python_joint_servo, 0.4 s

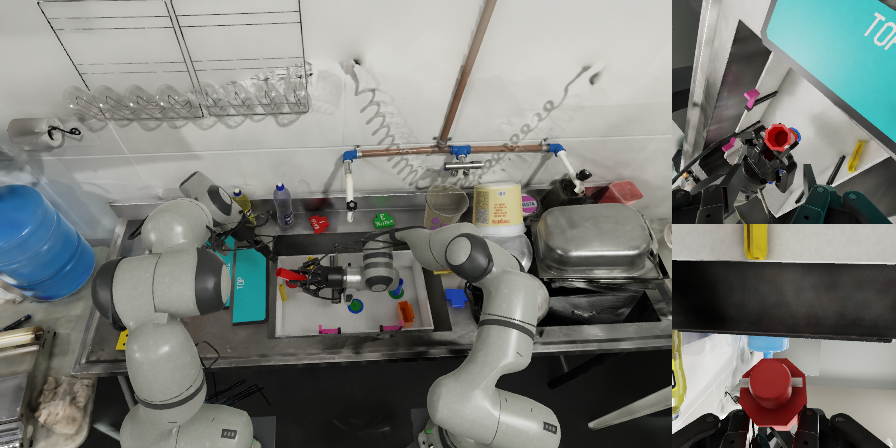R joints -20 70 40 -107 82 122 7, 493 130 45, 2 100 7, -100 2 -5, 33. L joints -7 22 9 -115 -38 111 -105, 520 192 142, -26 -53 -81, 71 47 -53, 58. Camera -122 16 1250, 56 -3 -83, -5 -100 0
right.servo_j([-0.341, 1.229, 0.701, -1.867, 1.439, 2.133, 0.121])
right.gripper.move(0.033)
left.servo_j([-0.123, 0.376, 0.161, -2.003, -0.665, 1.937, -1.837])
left.gripper.move(0.058)

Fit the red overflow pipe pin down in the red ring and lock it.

right.servo_j([-0.361, 1.210, 0.722, -1.898, 1.491, 2.143, 0.172])
right.gripper.move(0.000)
